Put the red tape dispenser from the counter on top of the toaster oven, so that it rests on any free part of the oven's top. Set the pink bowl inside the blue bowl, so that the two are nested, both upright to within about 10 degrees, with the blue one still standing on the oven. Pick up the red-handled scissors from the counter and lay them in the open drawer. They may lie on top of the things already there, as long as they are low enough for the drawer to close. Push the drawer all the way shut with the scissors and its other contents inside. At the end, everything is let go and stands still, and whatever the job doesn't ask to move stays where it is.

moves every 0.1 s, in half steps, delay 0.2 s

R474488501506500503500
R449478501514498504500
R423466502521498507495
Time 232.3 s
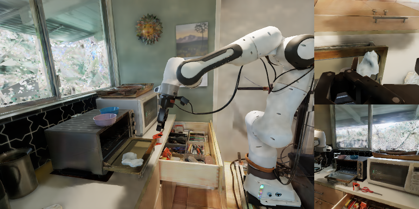C513 R497574426470593479483473405088e630490415

R405460501525500507495
R397458502526500505500
R414468507520502505500
R414468511520502505491
R409464514522502505491
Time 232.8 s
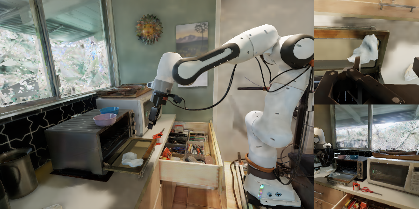C513 R484568425467594490486485402083e624490415

R401458513523502507494
R416464509519502507500
R412464508519502507490
R408462512521502507490
R400458511523502507491
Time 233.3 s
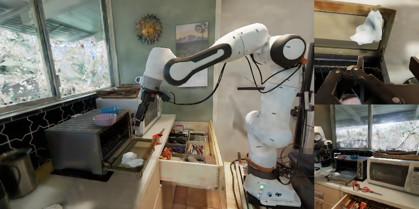C513 R471563425463593501487496401074e614489415

R414464509519502507500
R412464508519502507490
R408462510519502507490
R400456511523502507492
R416464507518502504500
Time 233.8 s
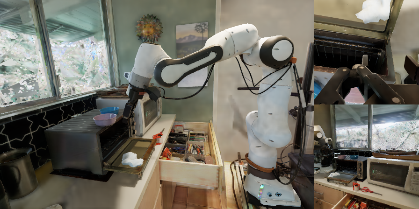C513 R457557426459590514488509401054e603490416

R418464507518502504489
R422466508518502502490
R426464508518502502493
R433468505516502502500
R443472502512502502500
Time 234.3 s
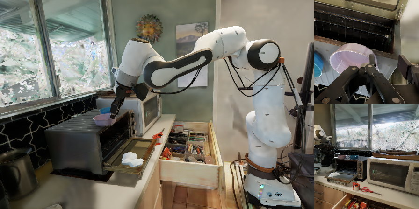C513 R442550427455586525489522403044e592493418

R451476502510504501494
R459478503508504501494
R466480501508504501500
R471482502508504501500
R473484502506504501500
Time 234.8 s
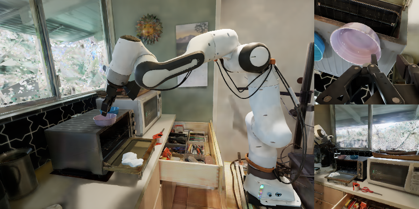C513 R435547427453584529488526404037e585496418

R475484503506504501500
R477484503506504501500
R482486502506504501500
R488490500
R492492501
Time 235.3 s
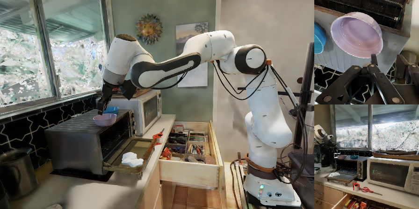C513 R431546427452582531488529405037e582497419

R496492503
R497492504
R497492504
R498494502
R498496500
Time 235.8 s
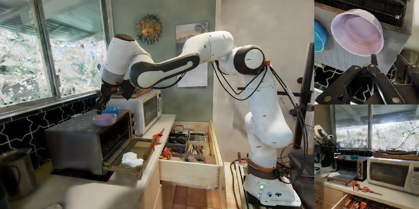C513 R431545428452582533487530406037e581498418

hold
hold
hold
hold
hold
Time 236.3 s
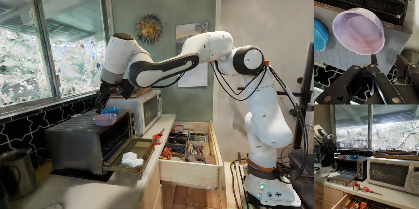C513 R430545428453582533486531406037e580498419

R497520504
R495540507
R490554513
R488558515
R486550516
R488540517
R492528515
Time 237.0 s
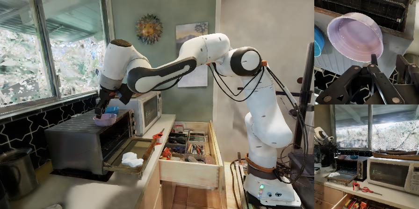C513 R429553428455582534486531406037e578499419

R494520513
R494516511
R494516513
R492518513
R492520515
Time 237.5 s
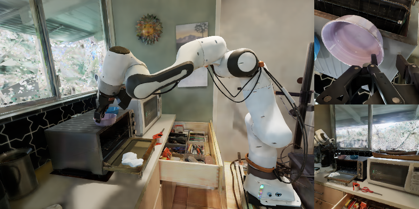C513 R427557430455582534486531406037e576500420

R494516511
R497510510
R499506508
R499502508
R499502508
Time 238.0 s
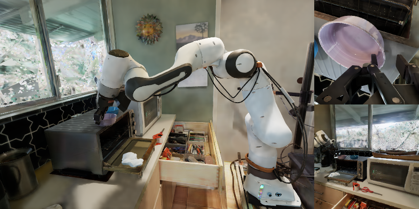C513 R426559431455583534486531406037e575501420

R503502506500498502462
R505502505500498502462
R506500501500498500466
R508496501500500500476
R508494499500500500486
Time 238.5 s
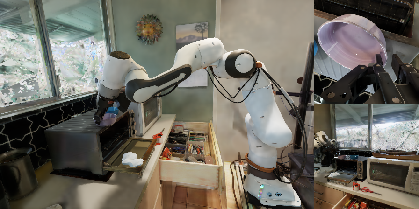C513 R425560432453582533486530406013e575501420

R508494499500500500495
R506496499
hold
hold
hold
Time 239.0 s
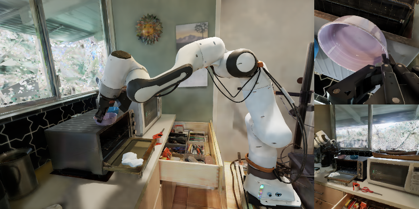C513 R426559432453582533487531406004e576500420

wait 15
R496480503
R495458507
R489436537500504498496
R487424567501508496496
R484432589503512496496
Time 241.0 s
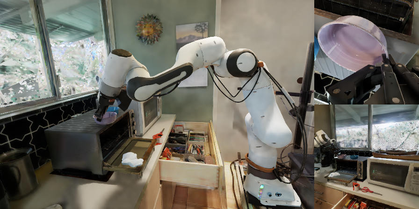C513 R425555432452581533485529406004e576500421

R477448594501512496496
R474468585501510494496
R471484583501510494496
R468492585501510494496
R471496583501510494496
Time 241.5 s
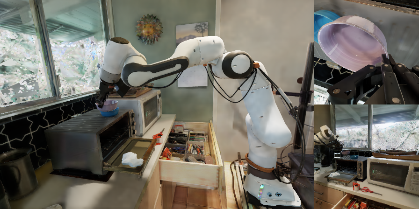C513 R424544449454581537478530407004e573502423

R473500579499510496496
R475504569499508496496
R478506558499506496496
R481506548501504496496
R487506539501504494496
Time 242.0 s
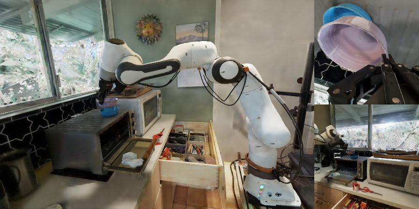C513 R419544464457581540472530409004e566508427

R490504531501504494496
R492504527
R493504523
R495506524
R495506524499502496496
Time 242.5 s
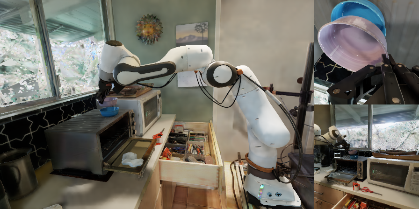C513 R418544469458581541470530410004e563511428

R497506524
R498504518
R500504512
R501504508
R501504504
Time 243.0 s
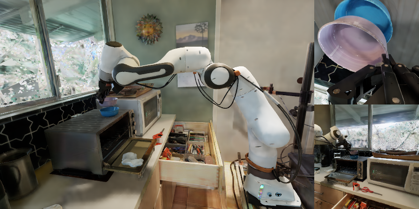C513 R417545472458581541469529410004e561512429

R503504504
R503504504
R501502504
hold
hold
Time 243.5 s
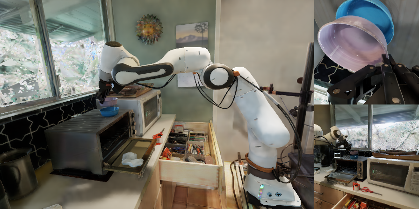C513 R417545473460582541469530410004e561513429

hold
hold
hold
hold
hold
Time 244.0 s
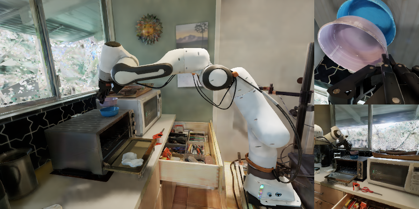C513 R417545473460582541470530410004e560514430

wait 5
R502516500
R504528501
R504538501
R504538501
R502526502
R503520504
R503516506501504504496
R505516509501504504496
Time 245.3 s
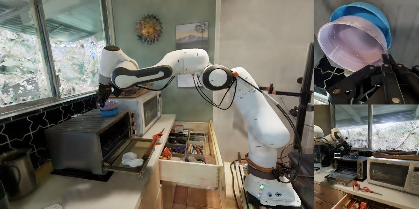C513 R417551472461583540472530409004e560514429

R505518509501504506496
R503518508503504506496
R505516511503504506496
R507508511503504504496
R507502511503502504496
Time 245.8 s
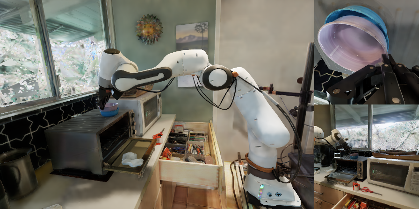C513 R416555471461583540471530409004e560514430

R507498509503502504496
R507496509503502506496
R507496509503502504524
R507496509503502504524
R509498509503504504522
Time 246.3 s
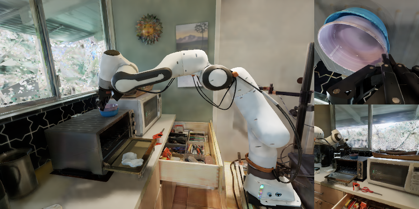C513 R416555472461583539471530409006e560513430

R509500505504502503512
R508504503
R506504501
hold
hold
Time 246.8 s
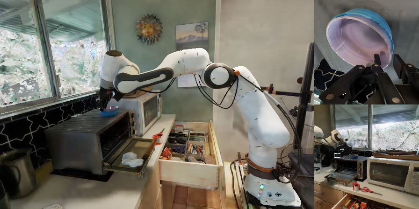C513 R418555473460582541470531410028e562512429

hold
R496498499
R496498499
R496498499
R496498499
R496498499
R496498499
R496498499
R496498499
R496500499
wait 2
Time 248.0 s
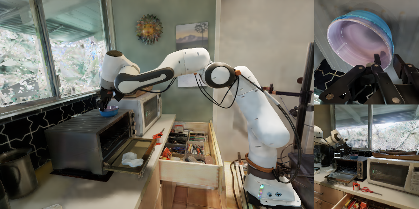C513 R418555473460582542469531410028e563511429

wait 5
R505480495
R513456490
R544458500496488497500
R576468508495480495500
R599480515491474493500
R614498521489468492500
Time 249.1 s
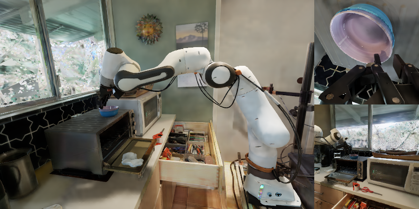C513 R420549474457581539474530409028e567508430

R622514520489466492500
R625528519491464493500
R600526505493474495500
R598530503492474497500
R598532503492470497500
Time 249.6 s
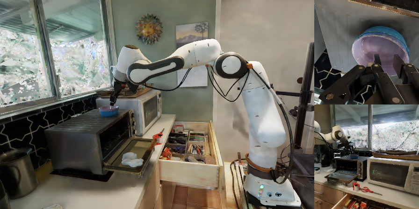C513 R434550481455585528490527404028e578500431

R608536510492466497500
R590526508494476497500
R591526512494476497500
R591530510494472499500
R599536515492468499500
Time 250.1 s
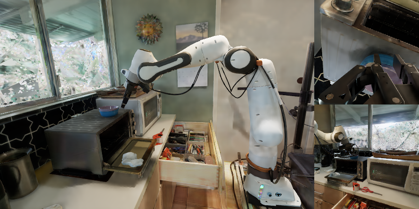C513 R447556485453587516508522403028e588495430

R581526515496476499500
R582530519496476499505
R584534517494474499505
R592542520492468499500
R599548527492466499506
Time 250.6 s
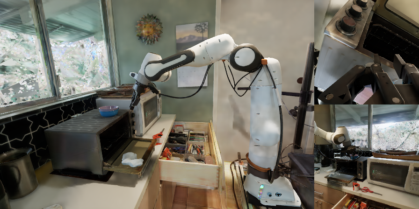C513 R457561489453588506523519405033e593494430

R599552527490466497506
R596552525490466497505
R590552522490466497508
R584554521490464499508
R578556523490464499508
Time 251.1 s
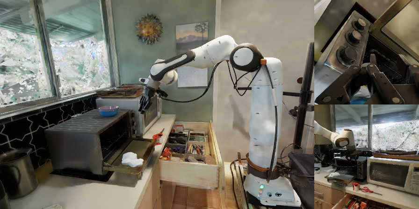C513 R474573498456589491545513412044e596493432

R571562526488464498511
R565568529488466498510
R560570532488466500508
R538548521490476503500
R533546523490474503512
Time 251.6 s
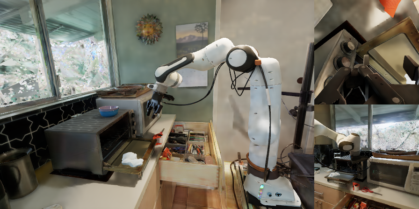C513 R486584504462590479562508422058e595495436

R533548525490472503512
R538556529488468500509
R527542526490478503500
R525542528490478503512
R521538523490478503512
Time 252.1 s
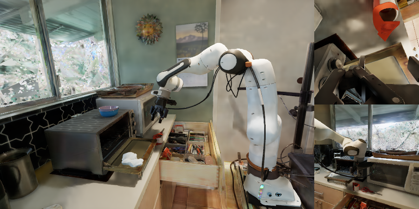C513 R494595509468590470574503432071e591498443

R521536521490478503509
R521534521492480503500
R520528519492484503500
R516522516494486503506
R515514512494488503506
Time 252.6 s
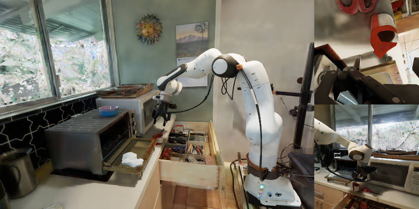C513 R498604514473589463582501442083e587502449

R513510510494490501500
R513508508494490501500
R513508508496490501500
R515508508496490501500
R515506508496492501500
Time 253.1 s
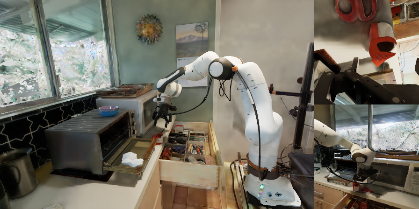C513 R499607516475588460584500446088e585504453

R513502506496494501500
R512498504
R510496499
R510494499
R508494499
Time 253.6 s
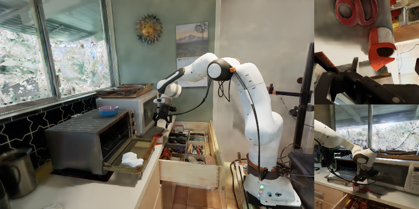C513 R500608517476588459586499448088e585506454

R504496499
hold
hold
hold
hold
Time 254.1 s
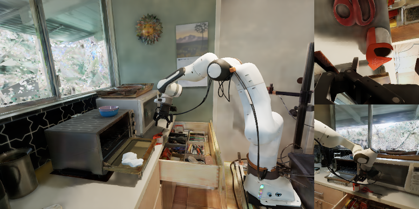C513 R501608517476587458586499449088e584506455

R493520491500498500500
R488542484500494500500
R483558478500494500500
R481564477
R481560479502496502500
R482550483
R485534490
R485526490
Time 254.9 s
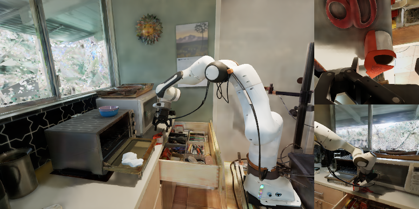C513 R500618513479587455589497454088e582508456

R487522492
R485522490
R485524488
R485524488
R487524488
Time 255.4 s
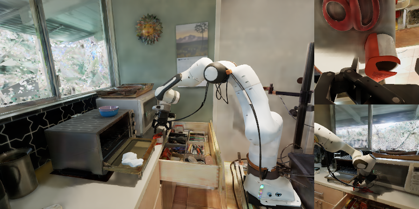C513 R499621511479587455589498454088e581509457

R489520492
R491514495
R490510497
R490508497
R490508497504504503460
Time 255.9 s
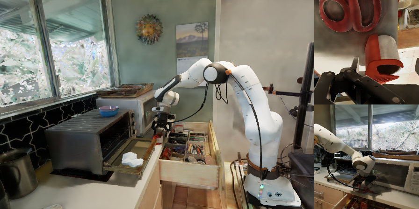C513 R498623511479587455589497454088e580510457

R490508497504504503460
R495506495502502502460
R497504496502502500460
R500500498502502500460
R502498500500500500460
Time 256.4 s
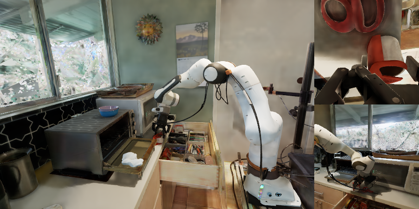C513 R497624510478587456588499453054e580510457

R502496498500500500460
R502496498500500500460
R502496498500500500460
R502496498
R502496498
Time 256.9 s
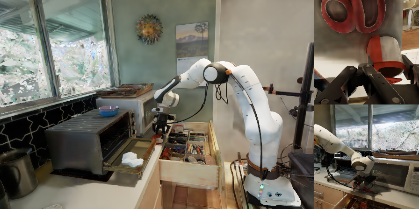C513 R497624510478587457588499453048e580509456

R502496498
R502496498
hold
hold
hold
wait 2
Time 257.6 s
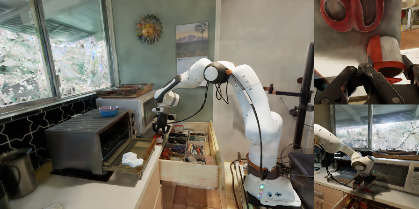C513 R497623510478587457588499453048e581508455

hold
R500476502
R500450502
R499408496500504500490
R498374488498508498490
R494352473496516497490
R489346460497522496490
R483352445497530496490
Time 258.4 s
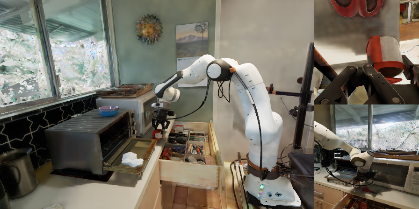C513 R496609509475587458587502450048e585504451

R479362433497536496490
R476372420497542496490
R475378414497546496490
R465386413496552497490
R455392413498554498490
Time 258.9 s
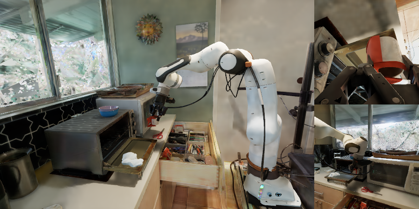C513 R490582499467587464574500433048e594496439

R443406414498556498490
R433418416498556498490
R431440430500552498490
R431458442501546496490
R435470455501542496490
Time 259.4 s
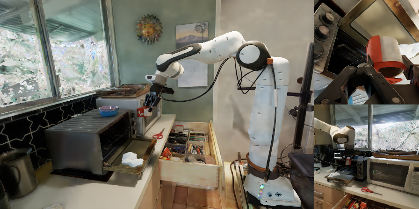C513 R478562481456587475549500413048e602491427

R432478463501540496490
R426480466501540496490
R420480465503540496490
R436484477502528498490
R428488480500526498490
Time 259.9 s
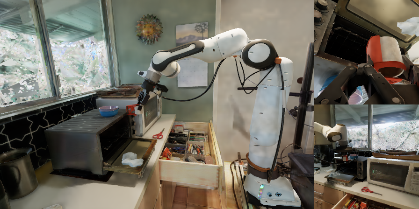C513 R465556470452587488524500403048e602491423

R420492483500530498490
R404492481500534498490
R417496485500526498490
R410498482498526498490
R405498483498528498490
